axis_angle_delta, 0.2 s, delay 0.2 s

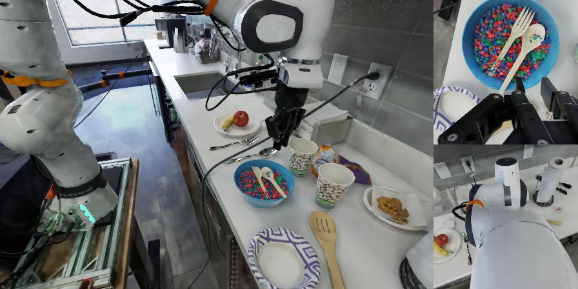R 554 -119 186, -7 -3 -100, 90 44 -7, 26. Camera 292 -538 506, 17 81 -56, 97 -22 -3

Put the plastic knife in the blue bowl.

position: 6.5 4.2 -0.5; rotation: 0.58 0.32 0.75 18.0; gripper: 2.6
